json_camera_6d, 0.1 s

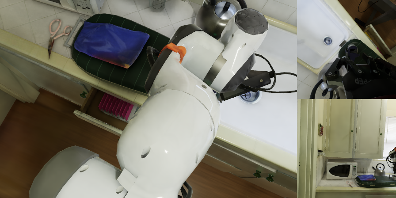R 211 -57 877, 1 30 95, -94 33 -9, 60. Camera 997, 0 -28 -96
{"arm": {"position": [0.211, -0.057, 0.877], "rotation": [0.346, 0.894, -0.283, -0.938, 0.335, -0.090], "gripper": 0.060}}

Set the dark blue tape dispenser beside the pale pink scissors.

{"arm": {"position": [0.217, -0.059, 0.873], "rotation": [0.365, 0.895, -0.258, -0.931, 0.350, -0.102], "gripper": 0.060}}
